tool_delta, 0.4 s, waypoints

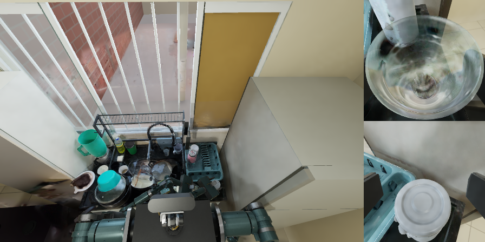R 278 1194 386, 73 52 44, 52 0 -85, 80. L 120 1274 353, 77 63 -12, -15 -1 -99, 70. Camera 1544, 1 76 65, 100 -1 0

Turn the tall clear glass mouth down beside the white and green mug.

R498500501500499499500 L513473468498518461460
